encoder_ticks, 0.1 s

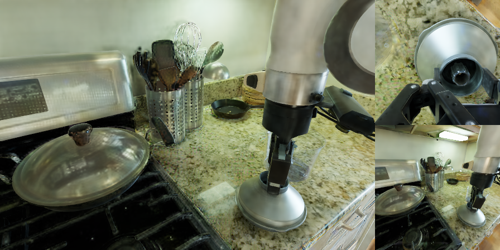R joints 19 2 7 -147 1 148 -14, 398 198 88, -3 1 -100, -63 78 2, 56. Camera 196 500 381, 78 -43 -47, -49 -87 -1
2261,2069,2130,375,2060,3734,1886,56

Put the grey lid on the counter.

2261,2080,2128,375,2029,3762,1910,16
